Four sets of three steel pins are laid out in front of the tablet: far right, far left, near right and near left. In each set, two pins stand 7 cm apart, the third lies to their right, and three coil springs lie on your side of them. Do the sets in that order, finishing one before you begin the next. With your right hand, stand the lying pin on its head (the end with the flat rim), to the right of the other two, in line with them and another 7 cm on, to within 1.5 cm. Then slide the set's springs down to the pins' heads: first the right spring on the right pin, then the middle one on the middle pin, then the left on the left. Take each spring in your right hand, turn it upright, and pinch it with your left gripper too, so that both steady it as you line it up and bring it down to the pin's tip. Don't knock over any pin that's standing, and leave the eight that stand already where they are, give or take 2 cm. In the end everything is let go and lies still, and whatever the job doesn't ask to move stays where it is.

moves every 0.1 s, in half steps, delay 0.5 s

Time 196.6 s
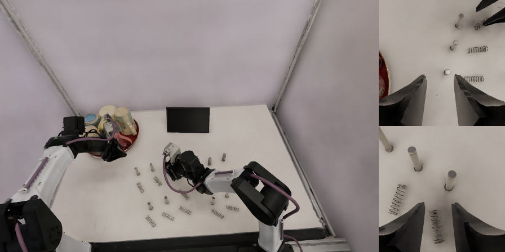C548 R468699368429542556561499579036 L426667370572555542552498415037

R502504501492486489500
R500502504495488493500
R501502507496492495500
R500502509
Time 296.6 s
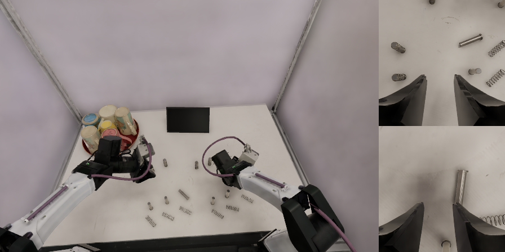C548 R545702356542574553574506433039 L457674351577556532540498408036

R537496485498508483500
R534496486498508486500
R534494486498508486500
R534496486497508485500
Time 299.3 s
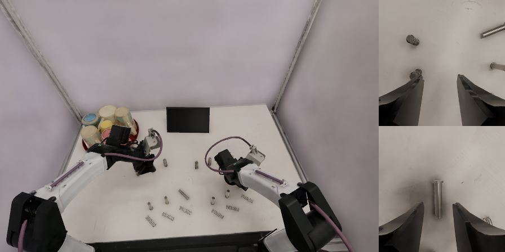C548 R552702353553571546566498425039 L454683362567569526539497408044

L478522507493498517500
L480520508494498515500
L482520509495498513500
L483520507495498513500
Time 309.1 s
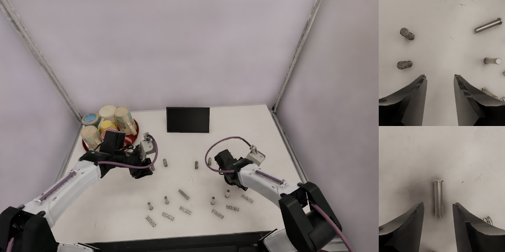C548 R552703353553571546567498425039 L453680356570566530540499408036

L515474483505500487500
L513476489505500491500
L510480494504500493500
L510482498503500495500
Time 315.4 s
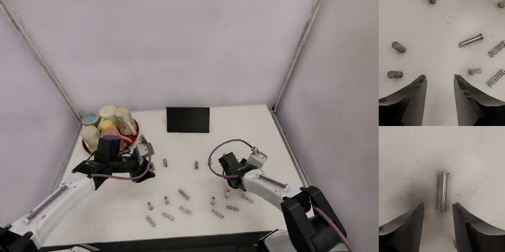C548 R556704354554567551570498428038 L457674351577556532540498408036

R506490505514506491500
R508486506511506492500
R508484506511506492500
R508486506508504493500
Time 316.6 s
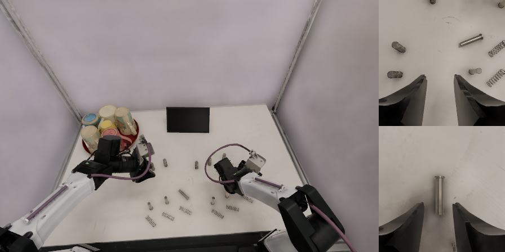C548 R557703354562556555567499425038 L457674351577556532540498408036

R498512499
R497526496
R497538496
R498550495
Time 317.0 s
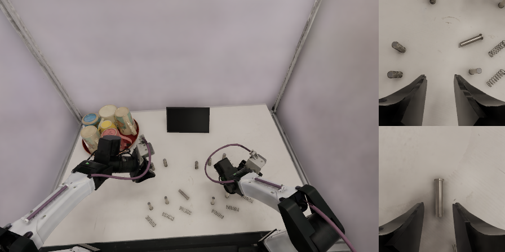C548 R558702354563555555566499425038 L457674351577556532540498408036

R497546496
R496540500
R495528504
R495520504
R496512503502498501492
R499508502502498501492
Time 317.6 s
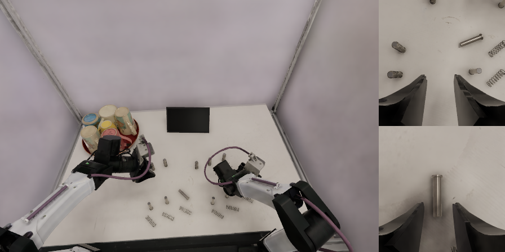C548 R558707353564555554566498425038 L457674351577556532540498408036

R501508498500498500489
R502506496498498499495
R502506496498498499491
R502504496498498499495
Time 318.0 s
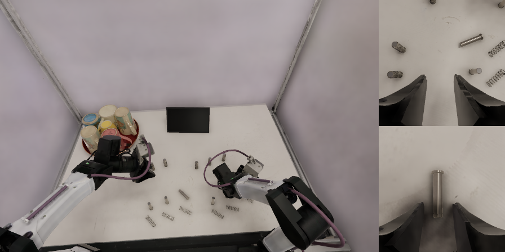C548 R557711353563555554566499425037 L457674351577556532540498408036

R501504498498498499476
R499504497497498501479
R499504497497498501487
R499504497497500501492
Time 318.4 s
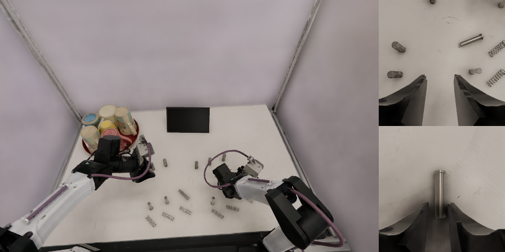C548 R557711354563555555566500425026 L457674351577556532540498408036

R497504496497500501491
R496504498496500503491
R496486495489500512491
R495466493481502524491
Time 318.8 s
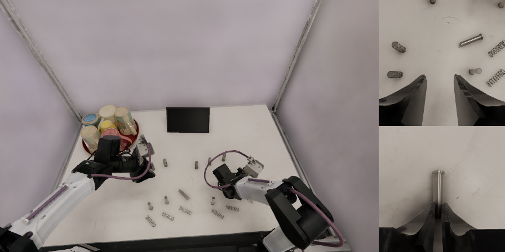C548 R557711354563554556566500425010 L457674351577556532540498408036

R489460490470502536491
R487456491465502545491
R485464490464502547491
R482474482460500547491
R480478478459498549491
R477474479461498549491
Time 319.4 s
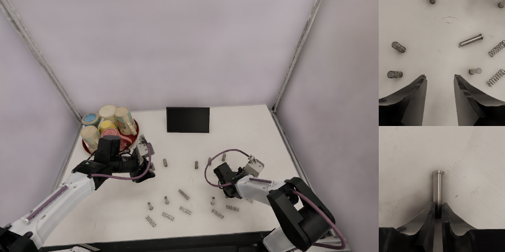C548 R557711353562557554566499425010 L457674351577556532540498408036

R476476481462498552491
R474478480462498552491
R474482480460498551491
R473482479460498551491
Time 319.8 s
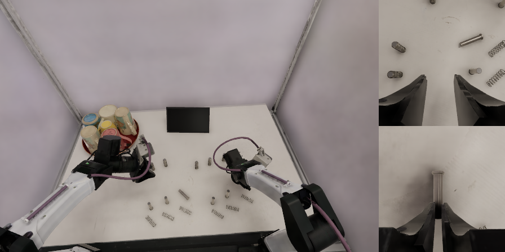C548 R557706353549578540562501422010 L457674351577556532540498408036

R472480481461498554491
R472476481462500555491
R470476480462500555491
R470474480464500556491
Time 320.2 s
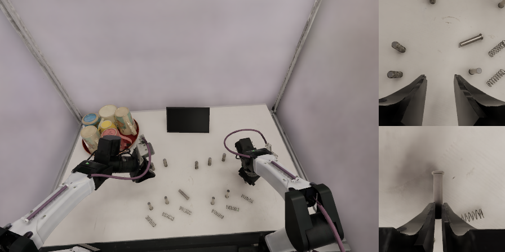C548 R556703352533590527560502420010 L457674351577556532540498408036

R468474479464500556491
R470472480464500556491
R470472480464502556491
R470470480464502556491
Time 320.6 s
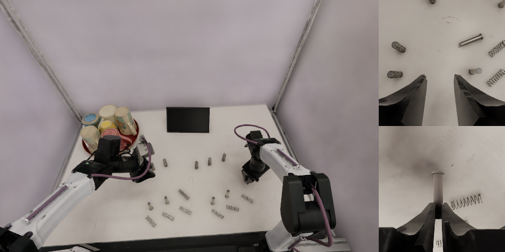C548 R555703350510599507558499418010 L457674351577556532540498408036

R470472480464504556491
R470472480464504556491
R473476483471504548491
R474480484476504542491
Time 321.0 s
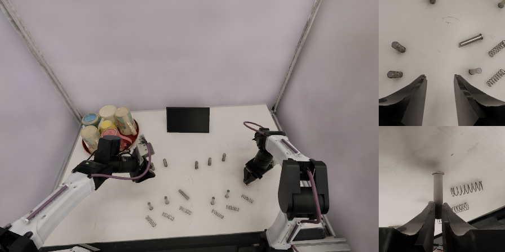C548 R554702349489599490556498417010 L457674351577556532540498408036

R477480488482504534491
R480474494489504526491
R483470498492506520491
R487468500496506516491
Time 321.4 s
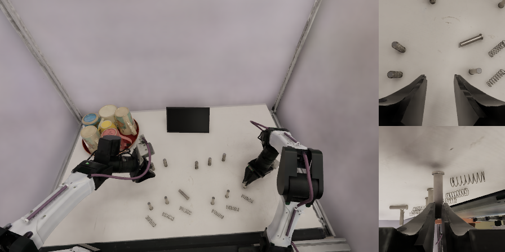C548 R552703348471593476556496417010 L457674351577556532540498408036

R487468500495506513491
R488470501495506513491
R489474499494506511491
R491482495495504509491
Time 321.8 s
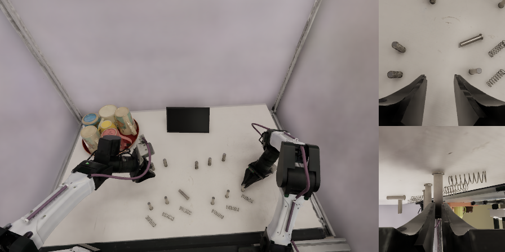C548 R551705346460585467556495418010 L457674351577556532540498408036

R494490495495502504491
R497496496
hold
hold
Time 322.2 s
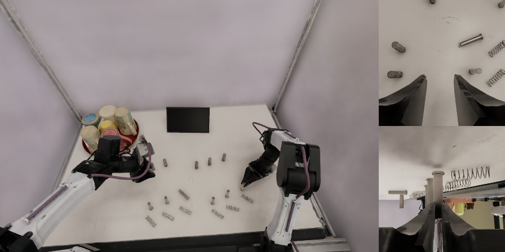C548 R550703346456584468556497417010 L457674351577556532540498408036

hold
hold
hold
hold
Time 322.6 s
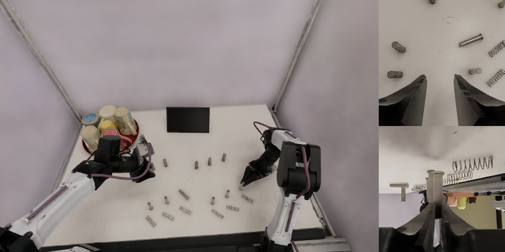C548 R549701346452581467554498416010 L457674351577556532540498408036

hold
R503508504
R503512506
R505520507
R504528509
R504532509
R504532509
R503528506
R504524502
R503518499
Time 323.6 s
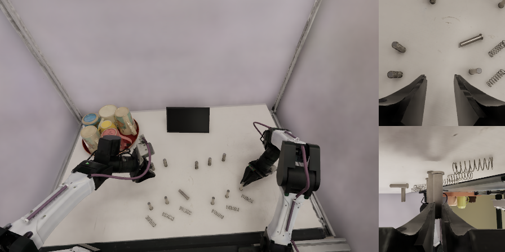C548 R549701346452581466554497416010 L457674351577556532540498408036

R502514496
R503512495
R501512494
R501510494
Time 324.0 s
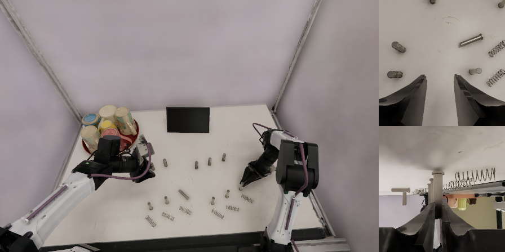C548 R549705347452581466554497416010 L457674351577556532540498408036

R501508494
R505506496499500497527
R504504497501498498527
R504498500502498496524
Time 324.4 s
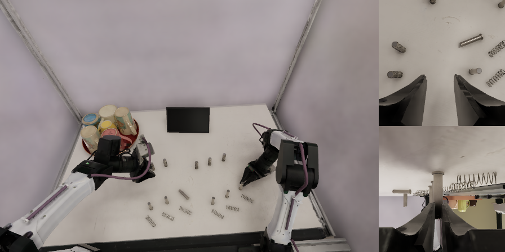C548 R549705348453582467554498416010 L457674351577556532540498408036

R504492502
R504476502
R502462501
R501446503
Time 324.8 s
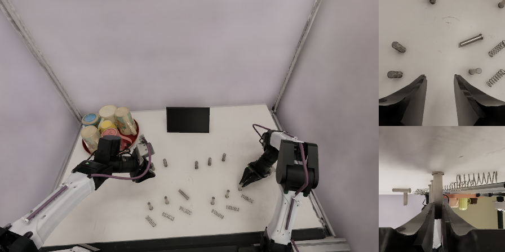C548 R549706347451581467554498416023 L457674351577556532540498408036

R503430504
R503434504
R502444501
R501456498
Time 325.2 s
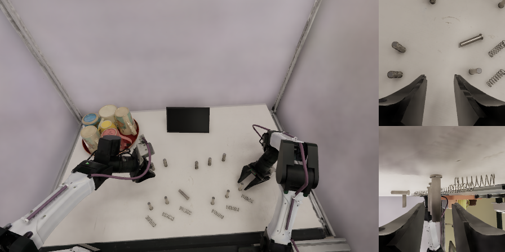C548 R549706346452581467554497416036 L457674351577556532540498408036

R501462498
R502464501
R503468504
R501478503
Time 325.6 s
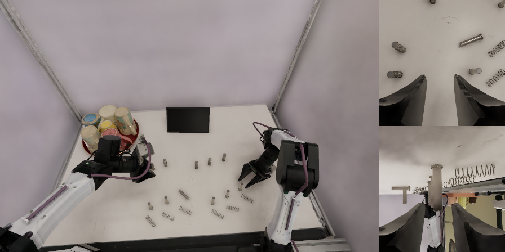C548 R549703347452581466554497416036 L457674351577556532540498408036

R500492500
hold
R500506500
R500506500
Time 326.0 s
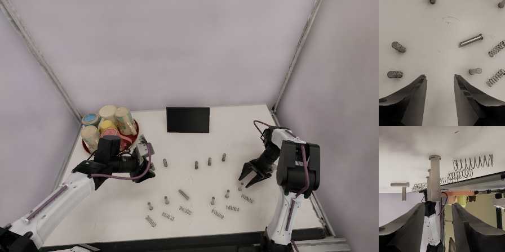C548 R549699347453581466554497416036 L457674351577556532540498408036

R500506500
R500506500
R500506500
R500506500
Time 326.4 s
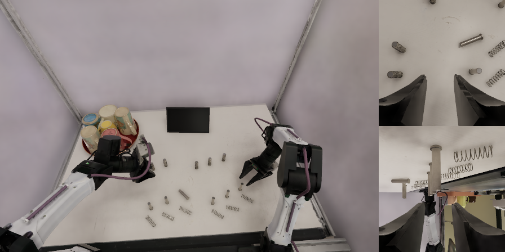C548 R550697347453582467555498416036 L457674351577556532540498408036

R500506500
R500506500
R500506500
R500506500
R500504500
R500504500
R500504500
R500504500
R500504500
hold
R499494497511492501500
R500482496522482500500
R501478494536472501500
R500472496547466500500
R501470498555464499500
R500474500556462500500
R501482503556460500500
R501486503556460500500
R500488504557460498500
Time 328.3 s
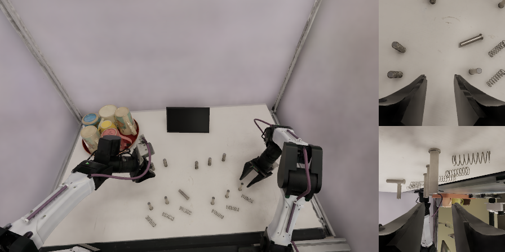C548 R550697346454583469560503420036 L457674351577556532540498408036

R501488507559460499500
R500488509559460499500
R501488512561460500500
R497488514561460500500
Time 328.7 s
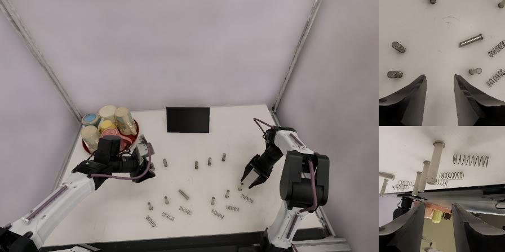C548 R550695344457588481572520433036 L457674351577556532540498408036

R496488516563458501500
R493486517562458503500
R493486519563458505500
R490486520563458505500
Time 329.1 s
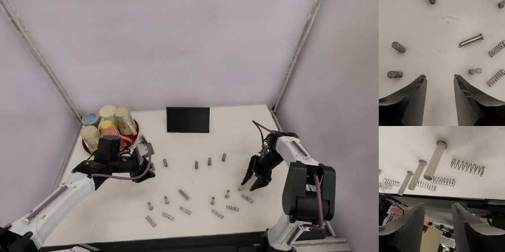C548 R551695341460591493582532452036 L457674351577556532540498408036

R490486520564458506500
R491484522565458505500
R492482523565458505500
R493482526565458505500
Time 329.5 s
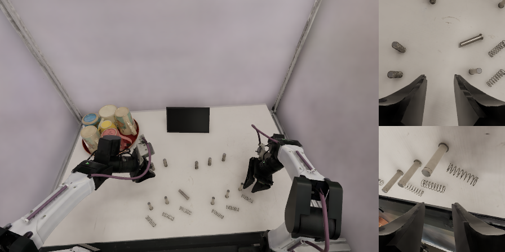C548 R551696339461592505589539475036 L457674351577556532540498408036

R493484526566458507500
R494484524566458507500
R492484523566458507500
R492482525567456506500
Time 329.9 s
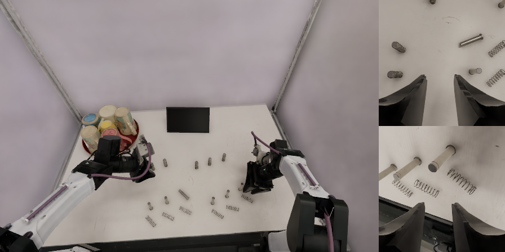C548 R551697338458589517590543501036 L457674351577556532540498408036

R489480526567456506500
R490482524569456506500
R490482524569456506500
R489484521569456506500
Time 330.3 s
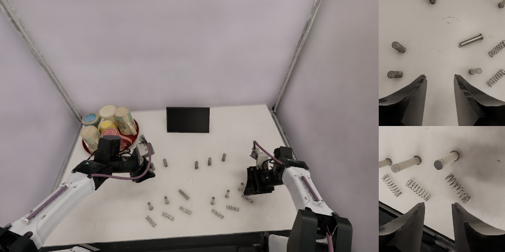C548 R551698336452583528587541526036 L457674351577556532540498408036

R488482523570454505500
R487486520570454505500
R487486520568456504500
R489484521556466504500
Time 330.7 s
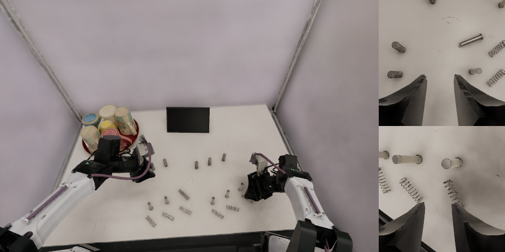C548 R551699336445575537580535549036 L457674351577556532540498408036

R488484523547472504500
R488486523540478505500
R490494520535482507500
R491496518532484508500
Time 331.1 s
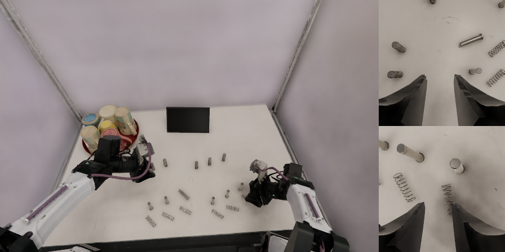C548 R551701335438567541571525566036 L457674351577556532540498408036

R493490519526488507500
R493484519523492508500
R492478520520494506500
R493478519517496507500
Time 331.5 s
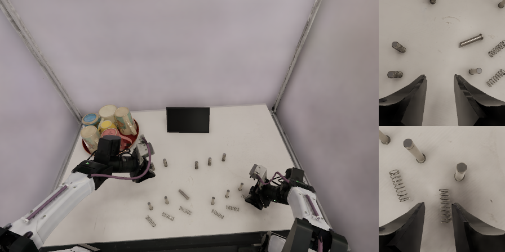C548 R550703335432559543560511579036 L457674351577556532540498408036

R492478516516498508500
R492478516514498507500
R493480514512498506500
R494484511511498506500
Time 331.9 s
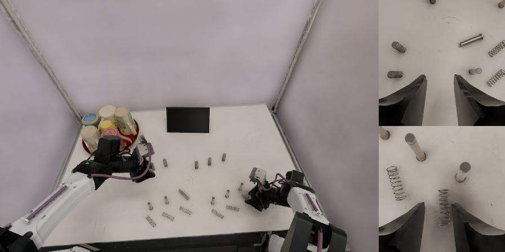C548 R550705335430557543556507582036 L457674351577556532540498408036

R496488507507500504500
R498494504
R501498503
hold
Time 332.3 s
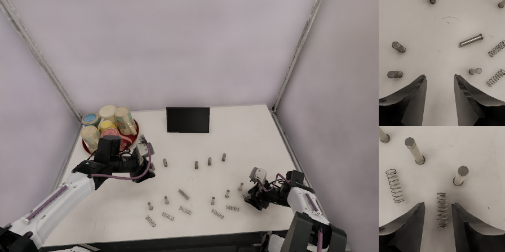C548 R550704336429554545556505583036 L457674351577556532540498408036

R502504496
R500504496
R500504496
R500504496
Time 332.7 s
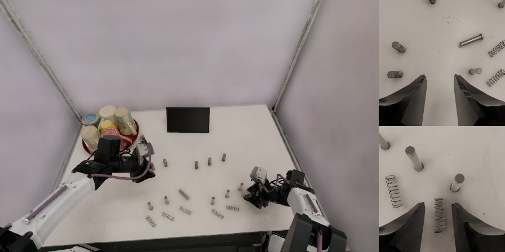C548 R549702337427551547555502584036 L457674351577556532540498408036

R499504497
hold
hold
hold
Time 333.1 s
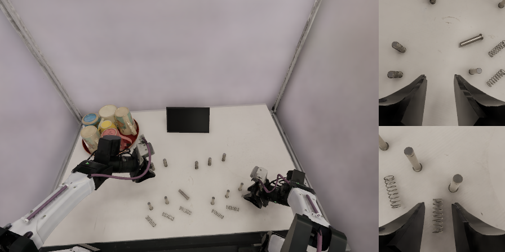C548 R549702338428550547555501583036 L457674351577556532540498408036

R501514498
R500528500
R500540500
R502544505
R504540509
R507536513505500496500
R507526513505500496500
R507516513506500497500
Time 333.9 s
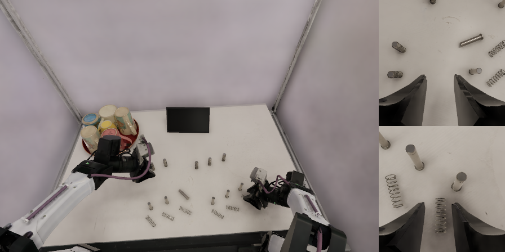C548 R549704337427551546555504583036 L457674351577556532540498408036

R505506512506500497494
R503506506503500495494
R503506504500500496491
R502504501499500497495
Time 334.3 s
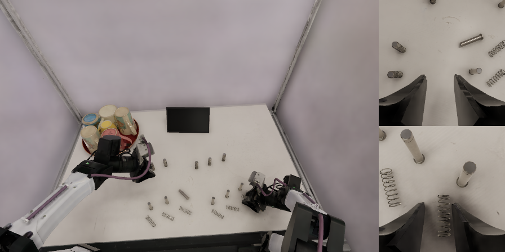C548 R549710336427551546556506583036 L457674351577556532540498408036

R504504502499500497491
R502504501499500497494
R502504501499500497476
R503504499499500497479
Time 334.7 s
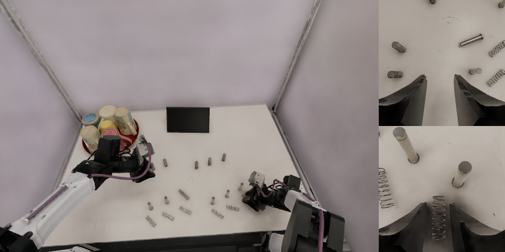C548 R549711337427550547556503583030 L457674351577556532540498408036

R501504498498500499487
R501504498498500499487
R501504498498500499487
R515490483488504501490
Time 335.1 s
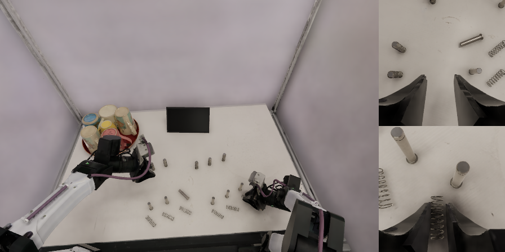C548 R549711338428550548556502583018 L457674351577556532540498408036

R531478471478508504490
R535470467464514508490
R531466471455516513490
R514466473453516516490
R506470476448518518490
R504470479446524517490
R503468486446528517490
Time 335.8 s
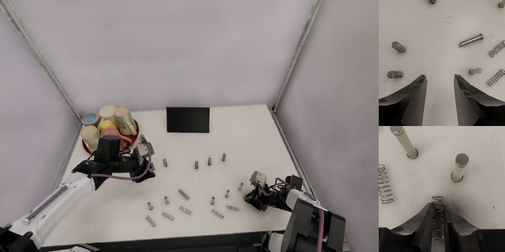C548 R552711336429553547559508581014 L457674351577556532540498408036

R503468490444530516490
R499468493444530516490
R497468496443532513490
R495466497445532514490
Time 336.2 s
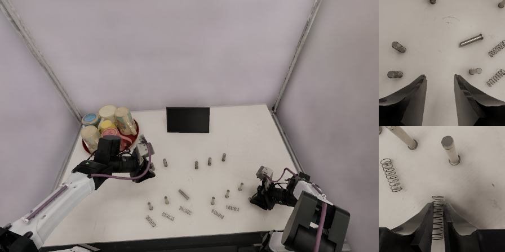C548 R555708333430559540564526572014 L457674351577556532540498408036

R494464499444534512490
R495464502444534512490
R494466503445534510490
R493466505446536508490
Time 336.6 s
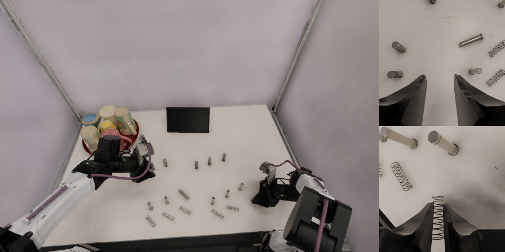C548 R557705332431564534570546554014 L457674351577556532540498408036

R493466505445536505490
R492464507446536504490
R493464510446538504490
R492466511447538502490
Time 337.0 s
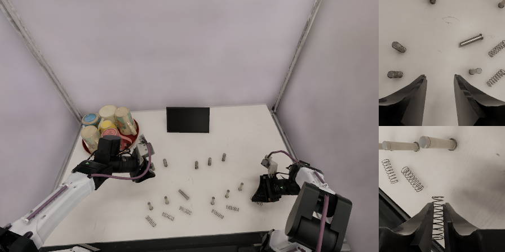C548 R556703332433570526574560530014 L457674351577556532540498408036

R492466511447540502490 L530498500
R491466513446538499490 L560496497
R491468513451538499490 L587494498
R491470513454534498490 L597488505
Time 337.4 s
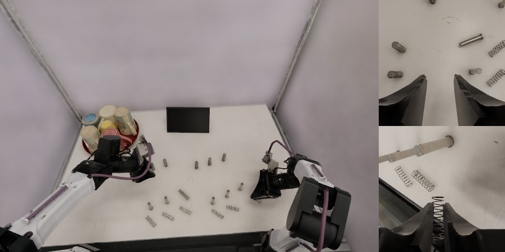C548 R556700333435574519576565507014 L457674351577556532540498408036

R491472509461530498490 L585482515504490497500
R493472510463530497490 L583480518505488496500
R492472511464530495490 L586478517505488496500
R492474511466528496490 L581480517505490494500
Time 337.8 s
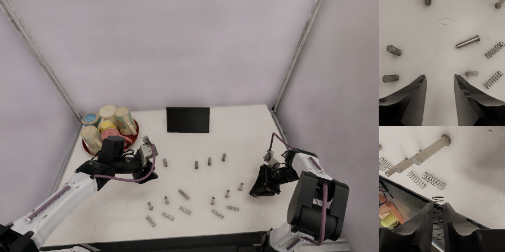C548 R555698335438578512575563479014 L460675350577557531538498408036

R493474514466528496490 L586480517505490494500
R491476513464528495490 L588480517505490494500
R494476512467528494490 L586478517505490494500
R493476514466528491490 L589478515504490493500
